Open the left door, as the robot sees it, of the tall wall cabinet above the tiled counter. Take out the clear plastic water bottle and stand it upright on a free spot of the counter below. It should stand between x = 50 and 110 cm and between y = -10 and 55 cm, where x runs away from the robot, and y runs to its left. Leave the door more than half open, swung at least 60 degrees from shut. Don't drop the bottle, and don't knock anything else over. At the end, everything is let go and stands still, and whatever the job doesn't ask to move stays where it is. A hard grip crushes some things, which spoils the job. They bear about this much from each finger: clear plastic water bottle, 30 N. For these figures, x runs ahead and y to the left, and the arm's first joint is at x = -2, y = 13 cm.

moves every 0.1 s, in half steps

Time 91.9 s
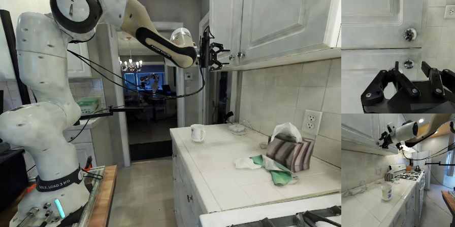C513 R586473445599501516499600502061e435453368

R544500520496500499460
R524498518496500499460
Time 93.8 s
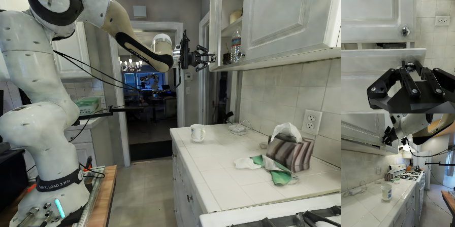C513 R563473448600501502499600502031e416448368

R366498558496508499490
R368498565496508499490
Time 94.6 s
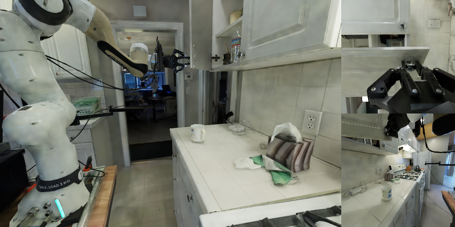C513 R535473460600500492500600502031e405447369

R416496583497506500490
R427496583497510503490
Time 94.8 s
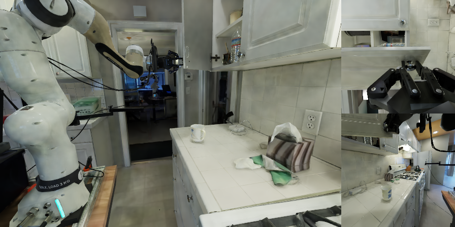C513 R526473468600499491501600501031e405447371

R437496581497512503490
R447496576497514503490
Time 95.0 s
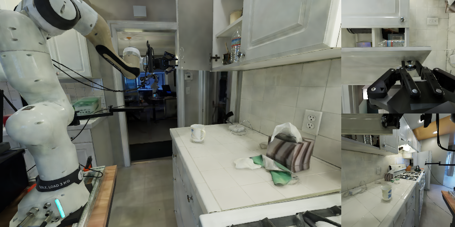C513 R520473474599498490502600501031e408448373

R453496578499516504490
R456496581499516504490
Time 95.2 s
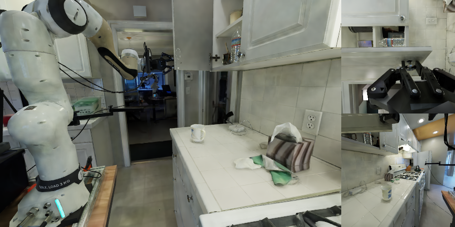C513 R517473478599499488502600501031e411449375

R458496581497516503490
R462496586497516503490
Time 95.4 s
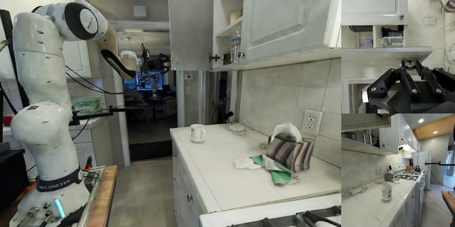C513 R512473485599499484501600502031e418451381

R464496586496516502490
R471496581496514502490
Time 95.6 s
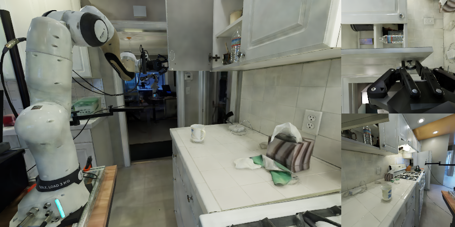C513 R509473491598499482501600502031e423454386

R484496558496512502490
R490496550497510503490
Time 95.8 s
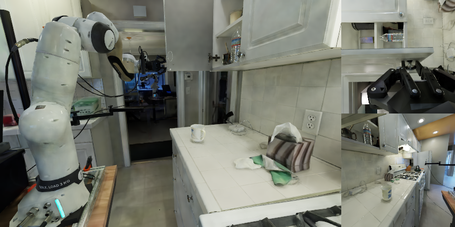C513 R507473495598499480501600502031e426457391

R494498543497510503490
R496498541496510502490
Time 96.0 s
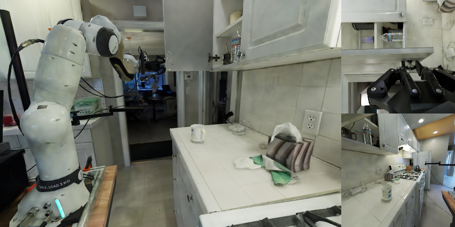C513 R506473498598500478501600502031e427459395

R497498540496508502490
R499498534496506502490
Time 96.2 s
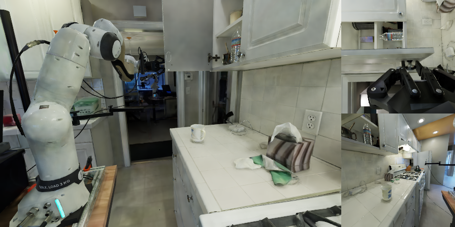C513 R505473501597500477500600502031e428461398

R502498528496506502490
R503498524496506502490
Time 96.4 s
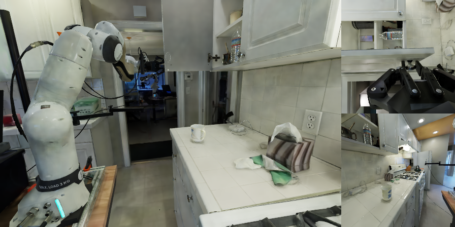C513 R504473503597501477500600502031e429463400

R503498521494506500490
R503498521496506499490
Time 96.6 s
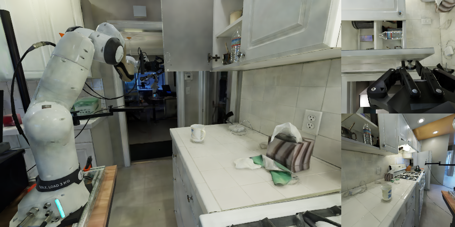C513 R504473504597501476499600502031e429464401

R504498520496506499490
R505498515496506499490
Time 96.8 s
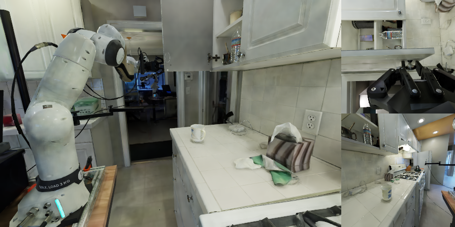C513 R503473505597501476499600502031e429465403

R506498511496506499490
R509498505496504499490
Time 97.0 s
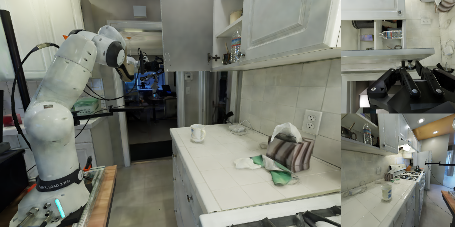C513 R503473506597501476499600502031e429466404

R509498502496504499490
R508498499496504499490
